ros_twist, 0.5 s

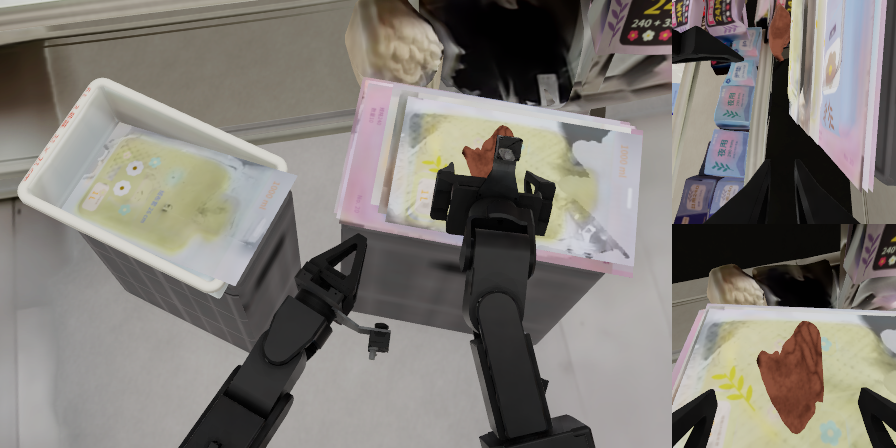R 550 -139 602, 83 -7 -55, -9 -100 -1, 92. L 475 21 539, 85 -53 2, 0 -4 -100, 16. Camera 109 37 1542, 37 1 -93, 3 -100 0

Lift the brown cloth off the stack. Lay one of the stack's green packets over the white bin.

right_twist: {linear: {x: 0.004, y: -0.002, z: -0.001}, angular: {x: 0.00, y: 0.00, z: 0.00}}
right_gripper: {position: 0.091}
left_twist: {linear: {x: 0.022, y: -0.021, z: -0.006}, angular: {x: 0.03, y: -0.02, z: -0.01}}
left_gripper: {position: 0.016}
